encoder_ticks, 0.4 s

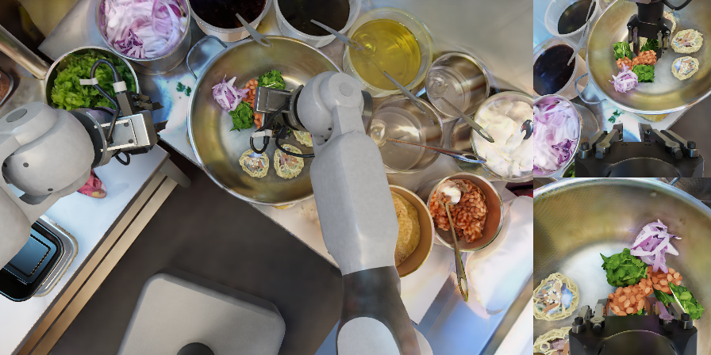R joints -143 -91 81 33 55 -7 -66, 669 60 26, 4 30 -95, 96 24 12, 47. L joints 88 65 -41 -98 -100 22 26, 576 220 189, 43 -16 -89, -80 -52 -29, 21. Camera 448 54 949, 11 -5 -99, 33 -94 8
418,1008,2974,2429,2674,1973,1294,47,3044,2789,1577,934,906,2294,2347,21

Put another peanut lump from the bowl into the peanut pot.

448,1017,2977,2443,2679,1965,1276,41,3044,2789,1577,934,906,2294,2347,20
